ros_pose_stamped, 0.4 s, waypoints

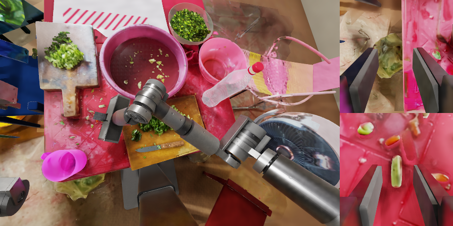R 388 165 28, 17 44 -88, 93 -36 0, 24. L 453 407 124, 0 -2 -100, -4 -100 2, 25. Camera 269 37 607, 19 -24 -95, -18 -96 20
right_pose: {position: {x: 0.3879, y: 0.1646, z: 0.0283}, orientation: {x: -0.799, y: -0.549, z: -0.201, w: 0.140}}
right_gripper: {position: 0.0236}
left_pose: {position: {x: 0.4535, y: 0.4066, z: 0.1241}, orientation: {x: 1.000, y: -0.018, z: 0.001, w: 0.009}}
left_gripper: {position: 0.0252}

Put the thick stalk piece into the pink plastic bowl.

right_pose: {position: {x: 0.3895, y: 0.1680, z: 0.0210}, orientation: {x: -0.799, y: -0.548, z: -0.202, w: 0.142}}
right_gripper: {position: 0.0217}
left_pose: {position: {x: 0.4533, y: 0.4065, z: 0.1240}, orientation: {x: 1.000, y: -0.019, z: 0.001, w: 0.009}}
left_gripper: {position: 0.0243}
